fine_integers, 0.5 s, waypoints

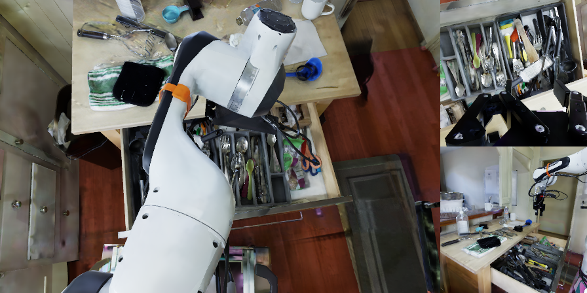R 410 -134 230, -14 22 -96, 10 97 21, 64. Camera 123 -124 933, 31 0 -95, 2 -100 0
41019,-13432,22963,-1201,-29683,-3263,6412

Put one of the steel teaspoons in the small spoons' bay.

57690,-4488,11991,1723,-30982,-783,1785
